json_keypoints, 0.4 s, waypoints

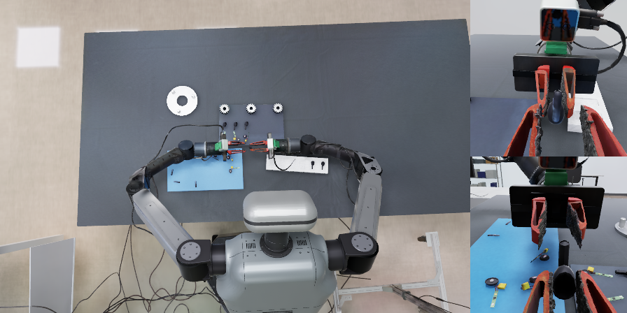R 392 30 91, 0 100 0, 100 0 3, 13. L 389 73 109, -1 -100 0, -100 1 0, 24. Camera 170 116 1482, 13 -1 -99, -4 -100 0
{"right": {"points": [391.2, -90.2, 91.1, 374.8, 29.9, 90.1, 408.3, 29.8, 91.1]}, "left": {"points": [390.6, 193.2, 108.6, 367.4, 73.4, 109.0, 411.4, 73.0, 109.0]}}

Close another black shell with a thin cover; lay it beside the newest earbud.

{"right": {"points": [424.7, -98.8, 111.3, 415.5, 15.7, 75.0, 433.8, 17.8, 82.7]}, "left": {"points": [387.9, 228.5, 135.0, 365.6, 117.3, 89.9, 409.9, 114.9, 96.1]}}
